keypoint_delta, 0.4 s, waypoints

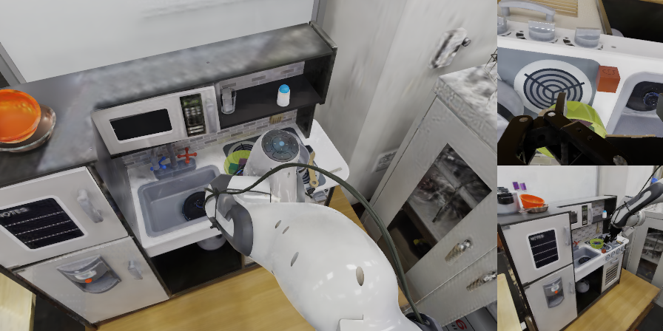R -1 788 504, -17 94 29, -87 -1 -49, 87. Camera 867, -1 79 61, 100 1 0

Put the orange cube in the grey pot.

R483557515473500481534501524
